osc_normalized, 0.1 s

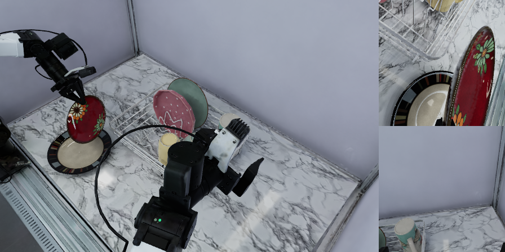R 324 -338 381, 99 1 -14, -1 -99 -16, 93. L 267 240 187, 10 -74 -66, -75 -50 44, 6. Camera -30 -529 865, 50 46 -73, 68 -73 0

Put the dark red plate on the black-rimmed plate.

[0.000, 0.000, 0.000, 0.000, 0.000, 0.000, -1.00, -0.023, 0.028, -0.064, 0.006, 0.074, 0.000, 1.00]
